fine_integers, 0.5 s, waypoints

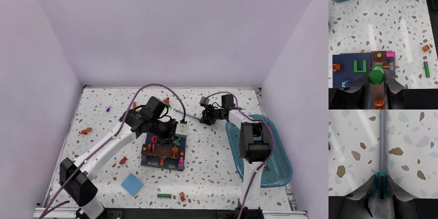R 508 -184 19, 33 74 -59, 91 -42 -1, 17. L 265 -22 242, -7 -77 -64, -99 15 -7, 18. Camera -94 14 996, 56 1 -83, 1 -100 -1
50774,-18371,1907,-20485,-13040,-10305,1677,26545,-2249,24177,15398,-18484,8016,1791

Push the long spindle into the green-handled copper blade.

50120,-18537,5156,-20405,-13294,-10386,0,26536,-2246,24171,15399,-18487,7993,0
